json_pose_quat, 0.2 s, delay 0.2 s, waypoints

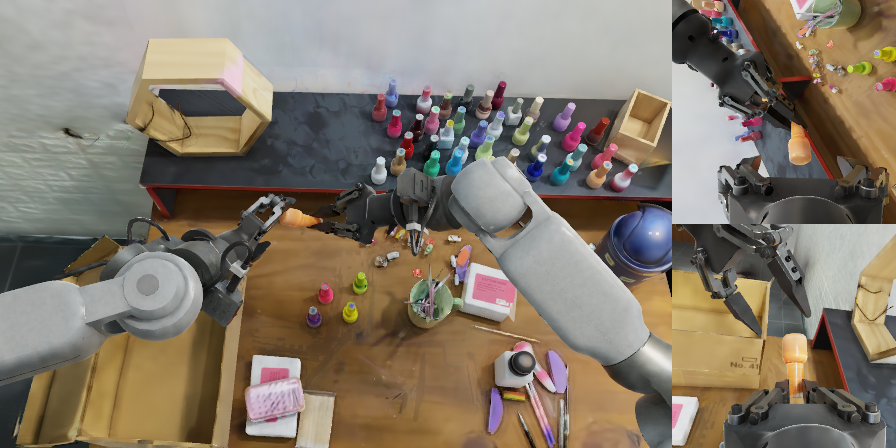R 507 35 276, 14 78 -60, 98 -4 18, 16. L 483 82 321, 64 -40 -66, -47 47 -75, 89. Camera 109 -12 1076, 44 1 -90, 2 -100 0
{"right": {"position": [0.507, 0.035, 0.276], "rotation": [0.245, -0.617, -0.649, -0.371], "gripper": 0.016}, "left": {"position": [0.483, 0.082, 0.321], "rotation": [0.229, -0.380, 0.827, -0.346], "gripper": 0.089}}

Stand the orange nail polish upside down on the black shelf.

{"right": {"position": [0.501, 0.039, 0.285], "gripper": 0.000}, "left": {"position": [0.491, 0.077, 0.314], "rotation": [0.230, -0.384, 0.818, -0.361], "gripper": 0.044}}
